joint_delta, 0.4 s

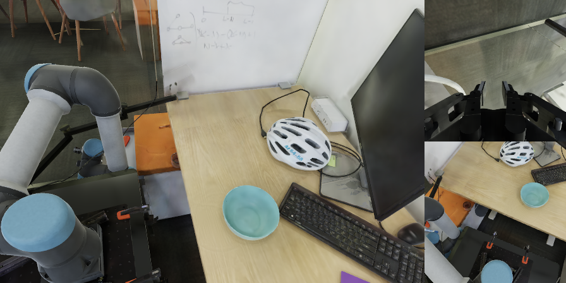R joints -112 -12 110 -221 -61 180, 612 26 -261, 61 28 -74, 9 90 42, 26. Camera -326 -231 740, 62 -28 -73, -32 -94 8

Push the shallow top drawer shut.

R501503501488483490499
